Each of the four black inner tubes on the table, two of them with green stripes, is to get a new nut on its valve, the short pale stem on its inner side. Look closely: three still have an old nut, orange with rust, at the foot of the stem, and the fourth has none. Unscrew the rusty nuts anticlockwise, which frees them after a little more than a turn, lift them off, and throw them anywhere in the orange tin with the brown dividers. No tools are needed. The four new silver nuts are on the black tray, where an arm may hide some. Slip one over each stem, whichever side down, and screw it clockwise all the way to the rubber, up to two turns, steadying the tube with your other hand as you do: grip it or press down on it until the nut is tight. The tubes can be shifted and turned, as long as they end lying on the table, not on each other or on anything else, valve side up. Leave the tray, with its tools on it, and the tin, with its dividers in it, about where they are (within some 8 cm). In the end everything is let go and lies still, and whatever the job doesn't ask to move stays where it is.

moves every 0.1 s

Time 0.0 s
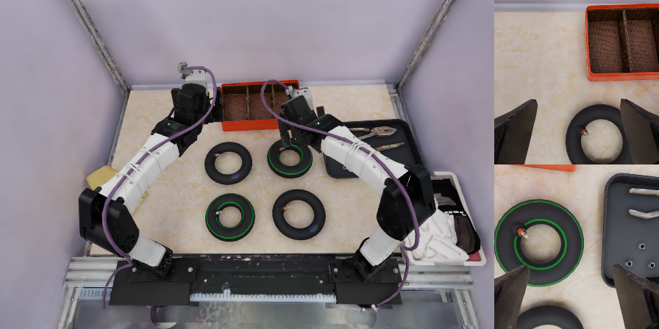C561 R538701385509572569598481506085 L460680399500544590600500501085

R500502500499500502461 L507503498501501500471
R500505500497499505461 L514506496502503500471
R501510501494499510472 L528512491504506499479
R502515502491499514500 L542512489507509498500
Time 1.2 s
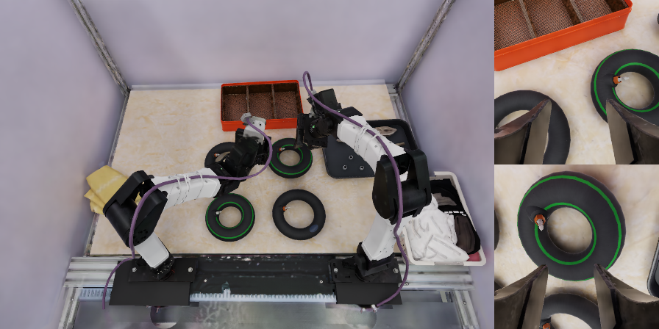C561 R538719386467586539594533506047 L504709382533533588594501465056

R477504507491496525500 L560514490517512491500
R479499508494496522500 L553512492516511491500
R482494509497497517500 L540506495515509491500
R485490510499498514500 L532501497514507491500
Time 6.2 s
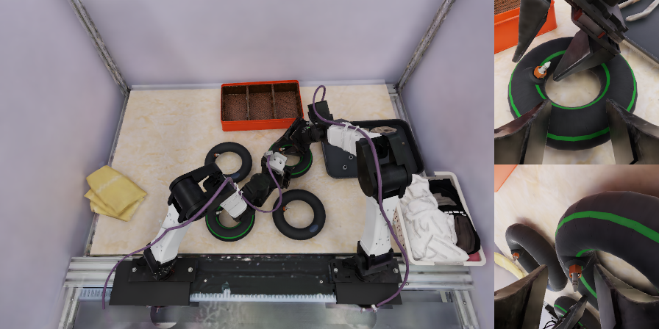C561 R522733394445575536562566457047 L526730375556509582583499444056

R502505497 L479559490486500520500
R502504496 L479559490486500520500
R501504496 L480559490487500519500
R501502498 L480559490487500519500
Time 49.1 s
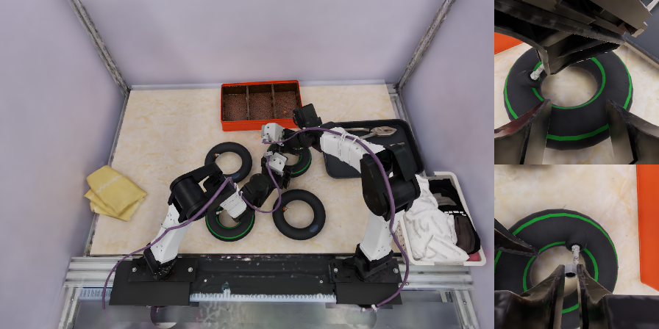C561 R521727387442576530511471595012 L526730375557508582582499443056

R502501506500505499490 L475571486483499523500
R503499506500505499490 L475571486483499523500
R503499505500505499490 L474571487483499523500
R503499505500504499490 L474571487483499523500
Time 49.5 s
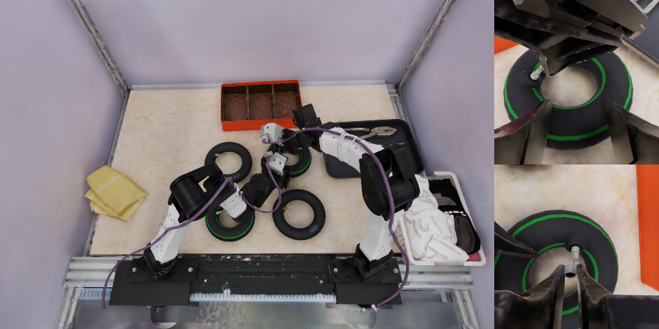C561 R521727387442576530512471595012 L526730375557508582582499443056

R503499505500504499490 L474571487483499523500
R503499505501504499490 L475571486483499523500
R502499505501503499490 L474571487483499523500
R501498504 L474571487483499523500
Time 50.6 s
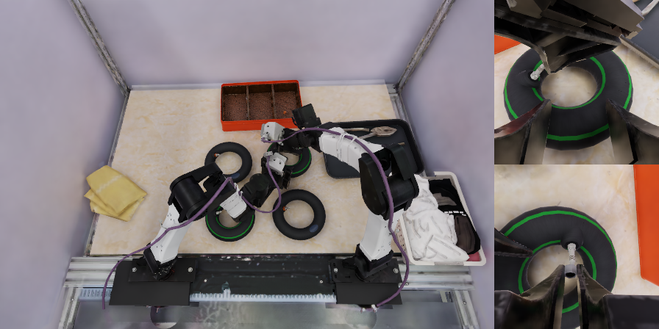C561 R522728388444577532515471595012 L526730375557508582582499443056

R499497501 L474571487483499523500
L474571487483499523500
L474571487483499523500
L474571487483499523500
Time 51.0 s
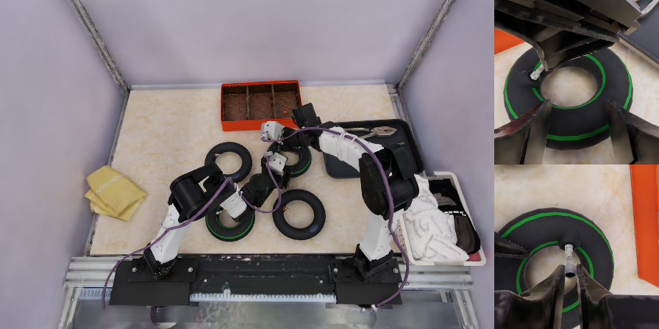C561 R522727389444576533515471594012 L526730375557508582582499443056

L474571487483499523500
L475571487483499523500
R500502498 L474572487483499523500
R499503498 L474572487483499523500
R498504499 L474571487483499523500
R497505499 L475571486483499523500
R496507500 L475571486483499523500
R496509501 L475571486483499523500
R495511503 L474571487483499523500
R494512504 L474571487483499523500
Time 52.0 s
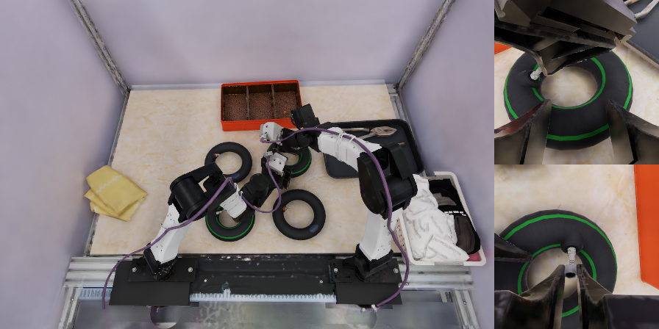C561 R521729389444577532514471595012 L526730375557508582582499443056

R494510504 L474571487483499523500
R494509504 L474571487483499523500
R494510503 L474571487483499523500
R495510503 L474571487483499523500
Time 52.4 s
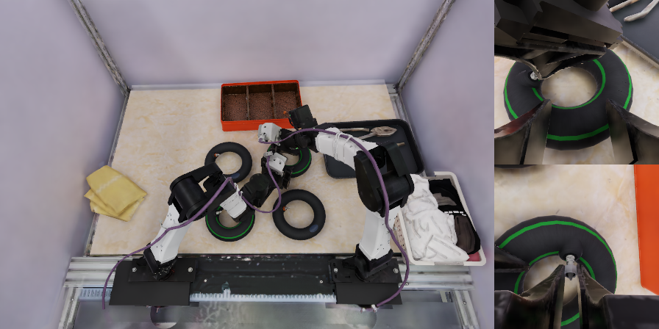C561 R520730390444576532514470595012 L526730375557508582582499443056

R495509503 L475571486483499523500
R497507502 L475571486483499523500
R498506502 L474571487483499523500
R499505501 L474571488483499523500
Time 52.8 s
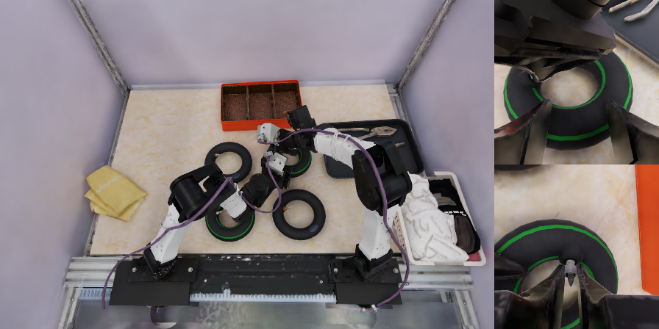C561 R519731390444576532514471595012 L526730375557508582582499443056

R499505501 L474571487483499523500
R499505501 L475571486483499523500
R499505501 L475571486483499523500
R499504501 L474571487483499523500
R500504501 L474571487483499523500
R500504501 L474571487483499523500
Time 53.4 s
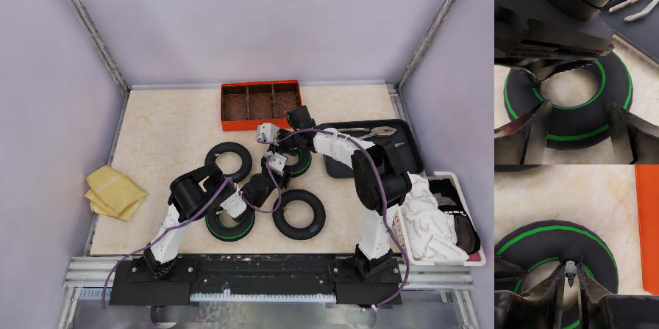C561 R519731390444576532515471595012 L526730375557508582582499443056

R500503500 L474571487483499523500
R499502502491509504490 L474571487483499523500
R499502505483518508490 L474571487483499523500
R500502506471533515490 L475571486483499523500
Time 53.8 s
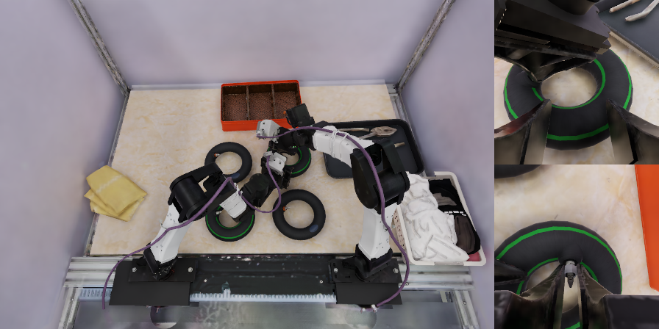C561 R518731391445577531525479595012 L526730375556508582583499444056

R501502506463545520490 L475571486483499523500
R503503504458553524490 L475571486483499523500
R504504504455558526490 L476571486483500523500
R505505504454560526490 L476571486483500523500
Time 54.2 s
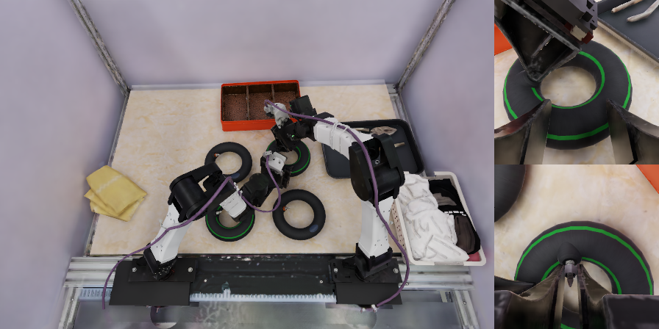C561 R519731392444577530567520572012 L525730376556508582583499444056

R506506503453561526490 L476571486483500523500
R506507502453561526490 L476571485483500523500
R506508502453561526490 L476571485483500523500
R505508500457555523490 L476571486483500523500
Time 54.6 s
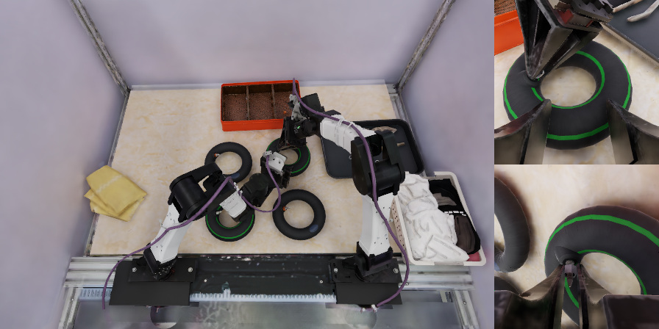C561 R520732393443577529582557508012 L525730376556508582583499444056

R505508500463549520490 L476571486483500523500
R504507500475533513490 L476571486483500523500
R503506500485520508490 L476571486483500523500
R503505501493510504527 L476571486483500523500
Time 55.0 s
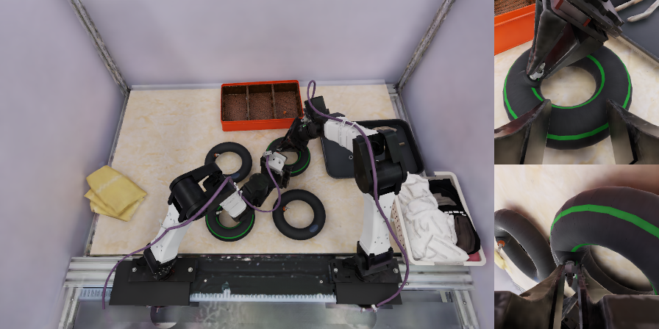C561 R521733393443577529570564468013 L525730376556508582583499444056

R504505501497506502527 L476571485483500523500
R504505500499503501524 L476571485483500523500
R505504497 L476571485483500523500
R505502496 L476571485483500523500
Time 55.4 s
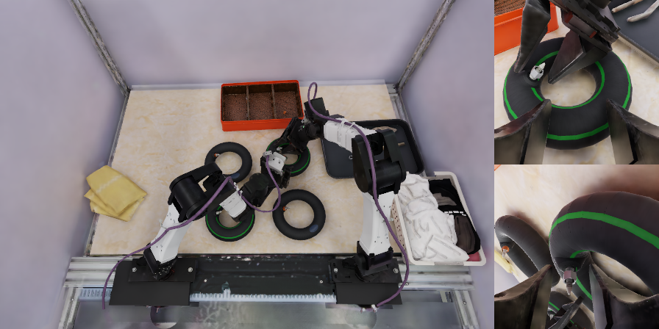C561 R520734394443577530568564464038 L525730376556508582583499444056

R504500496 L476571485483500523500
R503498498 L476571485483500523500
R501495498508490495500 L476571485483500523500
R500492498516480491500 L476571485483500523500
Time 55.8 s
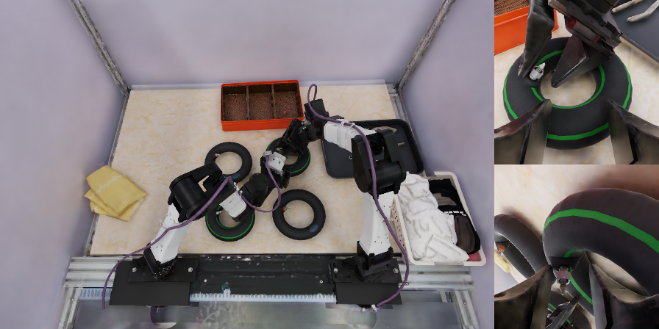C561 R521735393443577529568564464038 L525730376556508582583499444056

R498490499529464485500 L476571485483500523500
R497488500538452480500 L476571485483500523500
R495487498544443476500 L476571485483500523500
R494488495547438474500 L476571485483500523500
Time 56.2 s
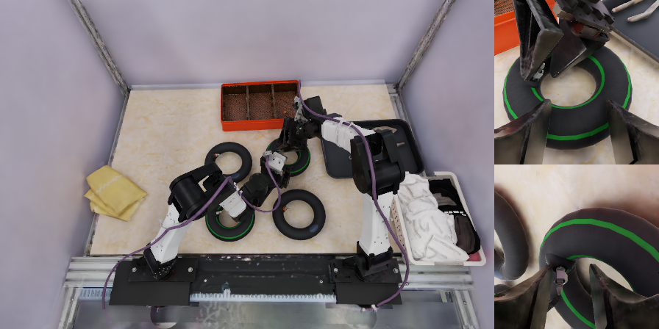C561 R521735394443576531581558507038 L525730376556508582583499444056

R494489493548436472500 L476571485483500523500
R495490493548435472500 L476571485483500523500
R497490494549436472500 L476571485483500523500
R498490494549436473500 L476571485483500523500
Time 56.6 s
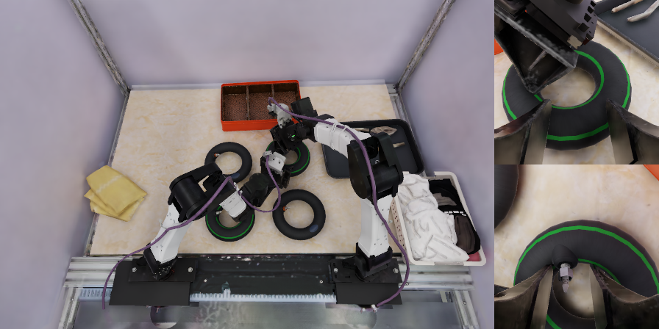C561 R519734393443577530567522571038 L525730376556508582583499444056

R500492493544442475500 L476571485483500523500
R498490498540449479500 L476571485483500523500
R497488502530464487500 L476571485483500523500
R496486504520477493500 L476571485483500523500
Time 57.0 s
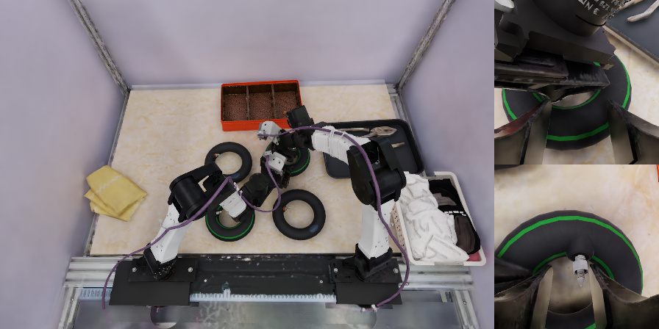C561 R520736389446579527523483596038 L525730376556508582583499444056

R495483506513487497500 L476571485483500523500
R494482506510492500500 L476571485483500523500
R494482504508495501500 L476571485483500523500
R494482504506496501500 L476571485483500523500
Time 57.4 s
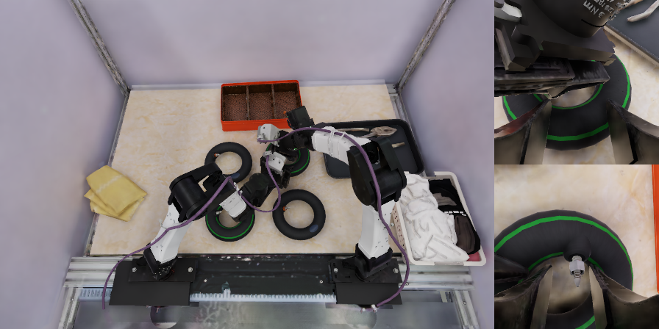C561 R520735390445579528515476596038 L525730376556508582583499444056

R495485502505497501500 L476571486483500523500
R496490501503498501500 L476571485483500523500
R497496500 L476571485483500523500
L476571485483500523500
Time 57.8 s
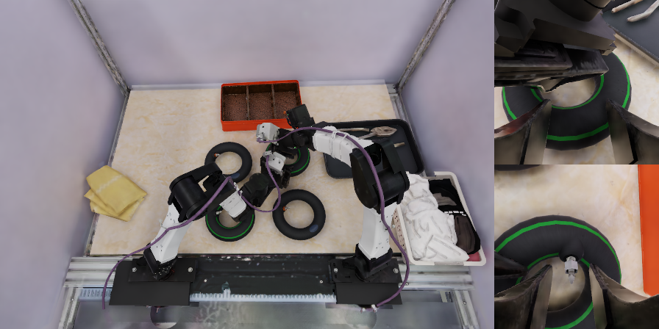C561 R519732391444577530513472595038 L525730376556508582583499444056

L476571485483500523500
L476571485483500523500
R498499500499497500500 L476571485483500523500
R496498500498494500500 L476571485483500523500
R496497500498493500500 L476571485483500523500
R495497500497493501500 L476571485483500523500
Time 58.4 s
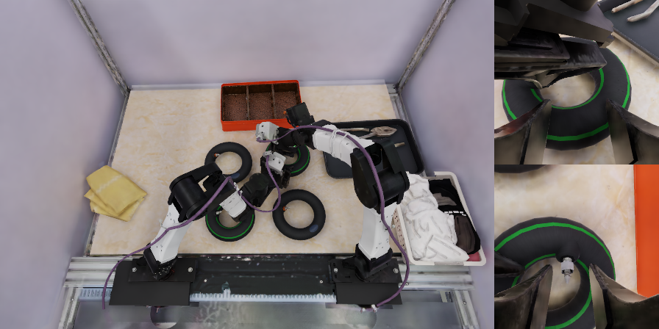C561 R518730392443577530510470595038 L525730376556508582583499444056

R497503498496495500462 L476571485483500523500
R499507496495497500462 L476571485483500523500
R500509496495498500475 L476571486483500523500
R500508500496499500490 L476571485483500523500
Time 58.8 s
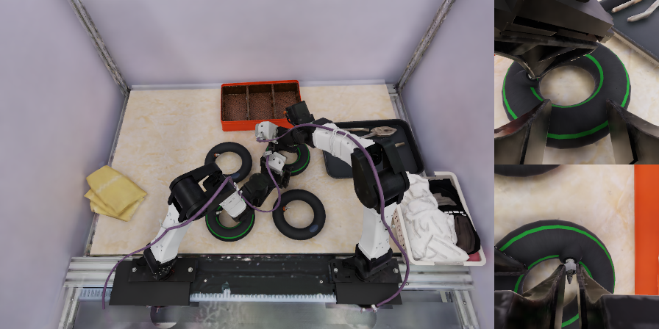C561 R517729391442577527507471596011 L525730376556508582583499444056

R500508500497499500490 L476571485483500523500
R499507499497499500490 L476571485483500523500
R498508500490509504490 L476571485483500523500
R498509502482519508490 L476571485483500523500
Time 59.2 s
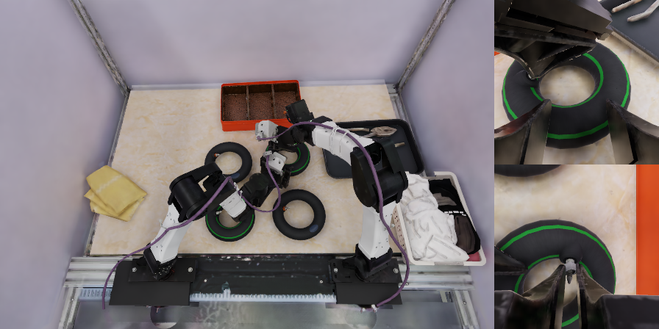C561 R517729391442577525509475596011 L525730376556508582583499444056

R499509504470536513490 L476571485483500523500
R500510505462548517490 L476571485483500523500
R501511505456556519490 L476571485483500523500
R502512504453560520490 L476571485483499523500
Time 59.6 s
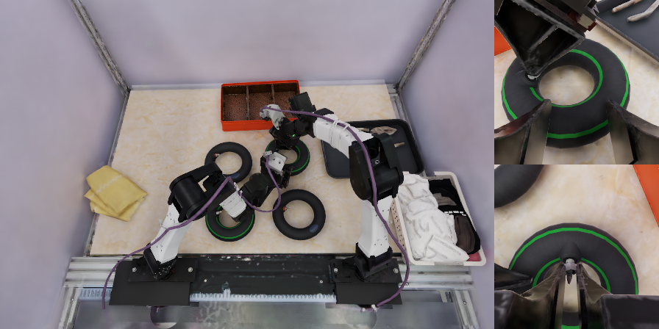C561 R518729393440577524548510587011 L525730376556509582583499444056

R503513503451562520490 L476571485483499523500
R503513502449564520490 L476571485483499523500
R503514500448564519490 L476571485483500523500
R502514499448564519490 L476571485483499523500
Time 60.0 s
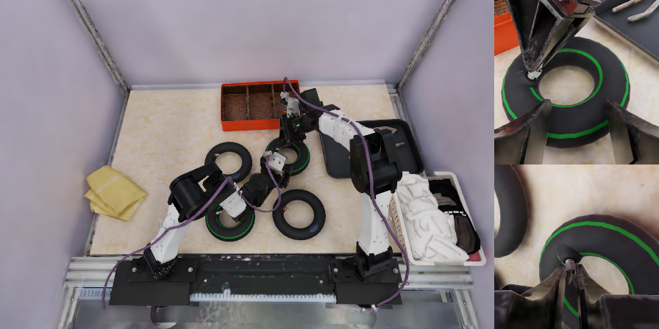C561 R520730395440576525579552534011 L525730376556509582583499444056

R502513497453557517490 L476571485483499523500
R502513497459551515490 L476571485483499523500
R500511497472536510490 L476571485483499523500
R498509497482523506490 L476571485483500523500
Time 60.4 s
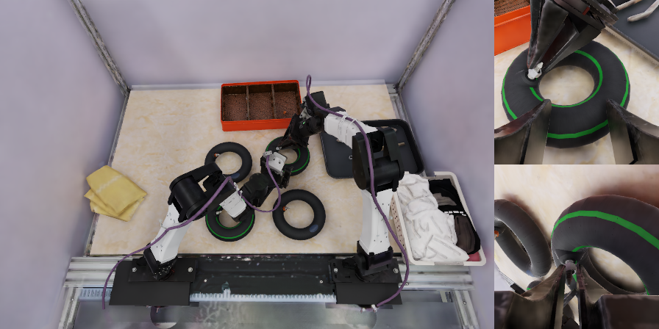C561 R521732395440576525574564478011 L525730376556509582583499444056

R497508497490512502529 L476571485483499523500
R497508497495507501528 L476571485483499523500
R497507497497505500525 L476571485483499523500
R498506497498503500500 L476571485483499523500
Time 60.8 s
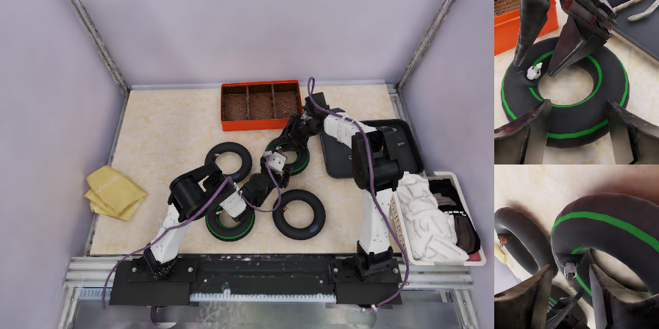C561 R521733395440576525570564470038 L525730376556509582583500444056

R499506496498502499500 L476571485483499523500
R500503498 L476571485483499523500
R502502499 L476571485483499523500
R501499499509491495500 L476571485483499523500
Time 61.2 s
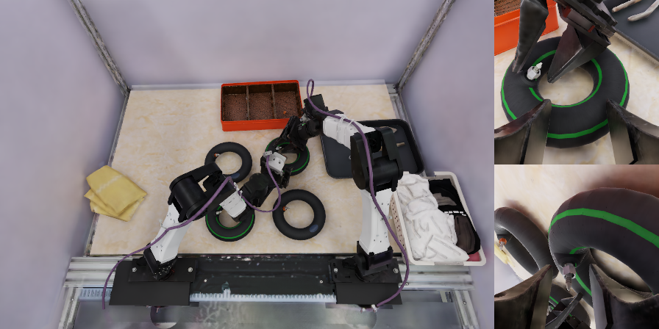C561 R520734394440577524570564468038 L525730376556509582583500444056

R499495499517481492500 L476571485483499523500
R497493499530464487500 L476571485483499523500
R496490500540452483500 L476571485483499523500
R497487502547443480500 L476571485483499523500
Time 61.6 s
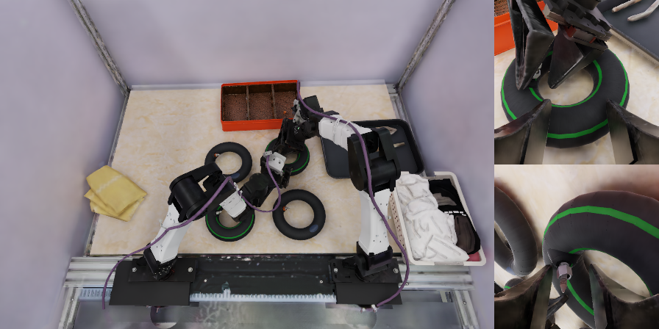C561 R518736391441578522580560504038 L525730376556509582583500444056

R498484505551439480500 L476571485483499523500
R500482505553437479500 L476571485483499523500
R502485502553437478500 L476571485483499522500
R503487499553436477500 L476571485483499522500
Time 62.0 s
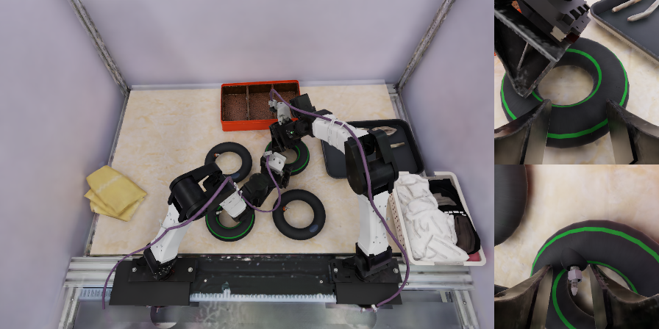C561 R516734392440577524566530569038 L525730376556509582583500444056

R504490497553436477500 L476571485483499522500
R505493497547443479500 L476571485483499523500
R506495498542450481500 L476571485483499523500
R505496500529466486500 L476571485483499522500
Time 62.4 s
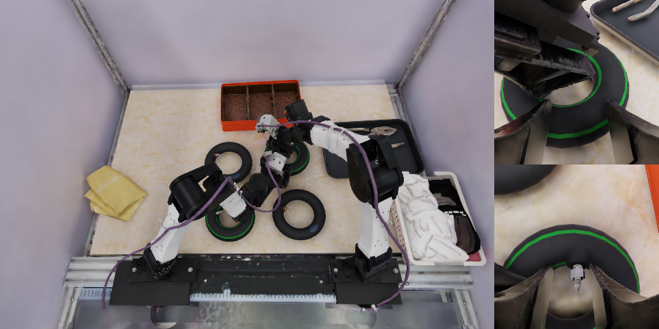C561 R516733390441577524523487597038 L525730376556509582583500444056

R504494502519478491500 L476571485483499522500
R501492503511488495500 L476571485483499523500
R500490502507493497500 L476571485483499523500
R501490502505495499500 L476571485483499523500
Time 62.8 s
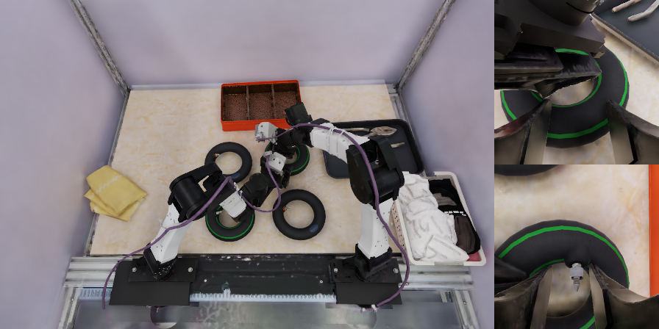C561 R517734391442578524509477597038 L525730376556509582583500444056

R501490501504496499500 L476571485483499522500
R501490501503498500500 L476571485483499522500
R501491500 L476571485483499522500
R500491500 L476571485483499523500
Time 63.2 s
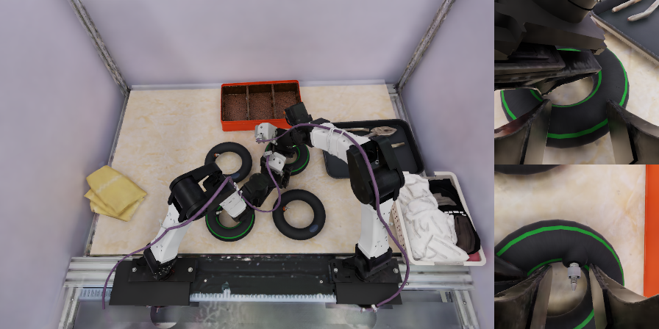C561 R517733391442578524506474596038 L525730376556509582583500444056

R501493500 L476571485483499523500
R501497499 L476571485483499523500
L476571485483499522500
L476571485483499522500
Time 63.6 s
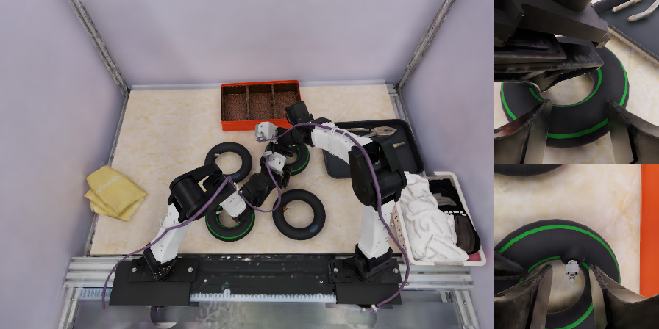C561 R517731391442577525506474596038 L525730376556509582583500444056

L476571485483499522500
L476571485483499522500
L476571485483499523500
R500501501500500500462 L476571485483499523500
R500501501500500500462 L476571485483499523500
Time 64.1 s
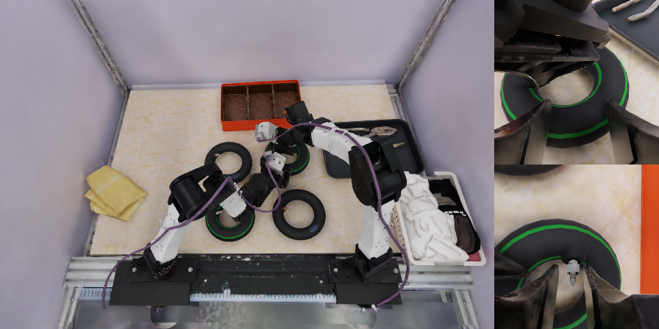C561 R517731391442577525506474596018 L525730376556509582583500444056

R500500501500500500476 L476571485483499522500
R500501499499500500490 L476571486483499522500
R500501499499500500490 L476571486483499522500
R500501499499500500490 L476571486483499523500
R500501502491509503490 L476571485483499522500
R499501504483517506490 L476571486483499522500
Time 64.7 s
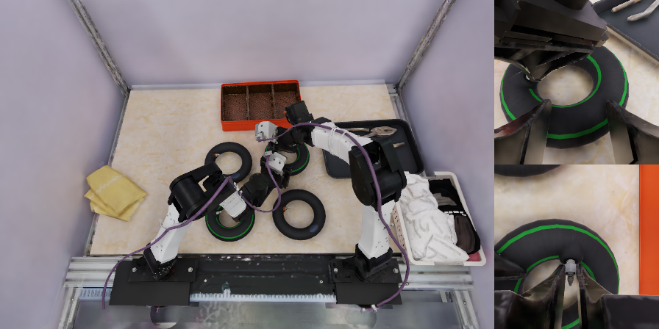C561 R517731391442577525509475597011 L525730376556509582583500444056

R500502506471533512490 L476571486483499522500
R499504507462545516490 L476571486483499523500
R500505508456554520490 L476571486483499523500
R501507508453559521490 L476571486483499522500
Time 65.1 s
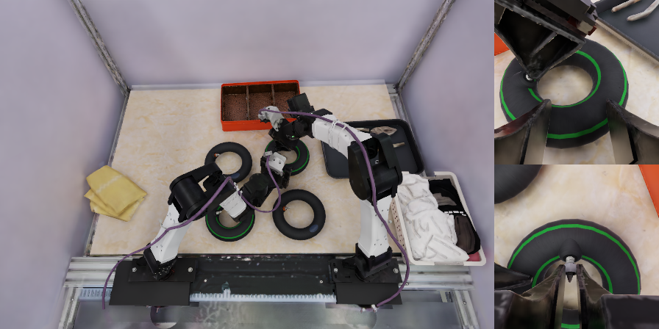C561 R518730392442578524548509588011 L525730376556509582583500444056

R501508508451561522490 L476571486483499522500
R502509508451562521490 L476571486483499522500
R502510507450563521490 L476571486483499522500
R502510506450563521490 L476571486483499522500
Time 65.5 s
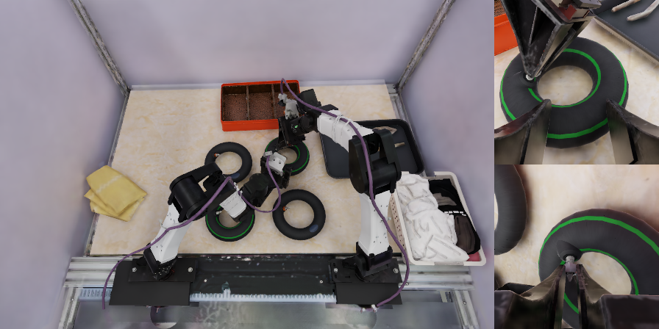C561 R519731393441578524580550535011 L525730376556509582583500444056

R501511505455556519490 L476571486483499522500
R500512504460550517490 L476571486483499522500
R499511504473534512490 L476571486483499522500
R497511505483521508490 L476571486483499522500
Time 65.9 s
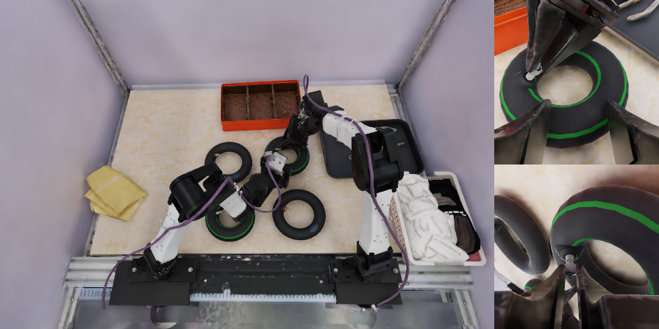C561 R521731393442578523576562479011 L525730376556509582583500444056

R496510505492510505528 L476571486483499522500
R496510505496505504528 L476571486483499523500
R496510505498503503525 L476571486483499523500
R497510504 L476571486483499522500
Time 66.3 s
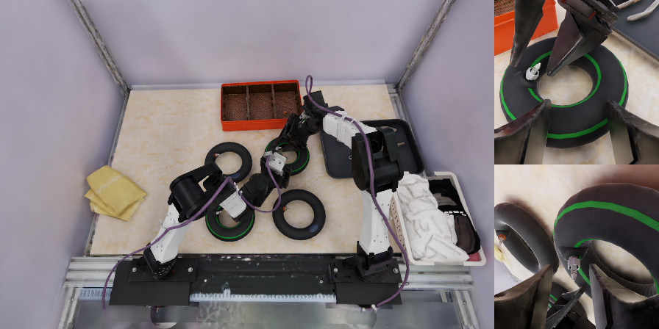C561 R520731394442578523572563471038 L525730376556509582583500444056

R498511503 L476571486483499522500
R500509501 L476571486483499522500
R501506500 L476571486483499522500
R499500498508489497500 L476571486483499522500
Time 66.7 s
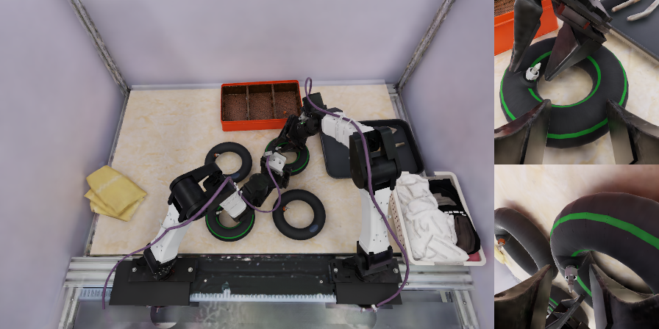C561 R519733394441577523571563470038 L525730376556509582583500444056

R496496497516479493500 L476571486483499522500
R495495497529463488500 L476571486483499522500
R494493498539451484500 L476571486483499522500
R492491499546443481500 L476571486483499522500
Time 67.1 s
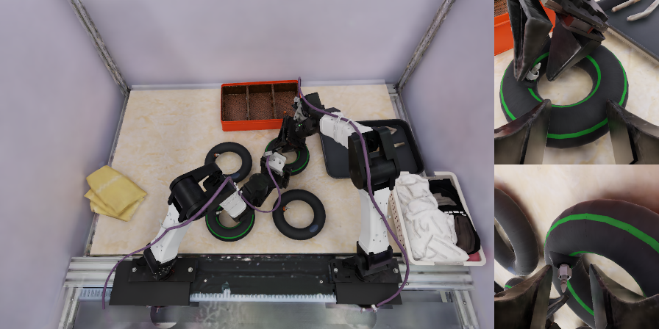C561 R519734393440577522580560506038 L525730376556509582583500444056

R493489500550439479500 L476571486483499522500
R497489501553437478500 L476571486483499523500
R500486502554437478500 L476571486483499522500
R502487500555436477500 L476571486483499522500
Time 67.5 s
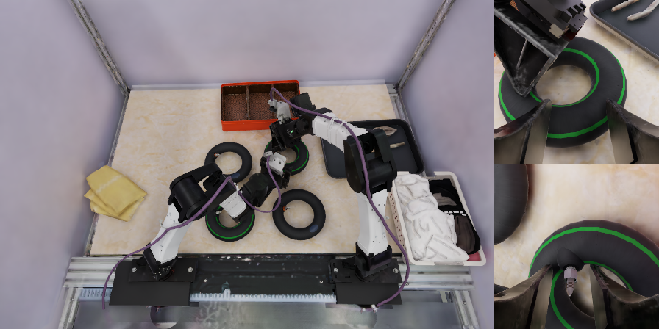C561 R516734392439576521564532570038 L525730376556509582583501444056

R502490497555436477500 L476571486483499522500
R502491497550442479500 L476570486482499522500
R502493497544449481500 L476570486482499522500
R502492500531465486500 L476571486482499521500
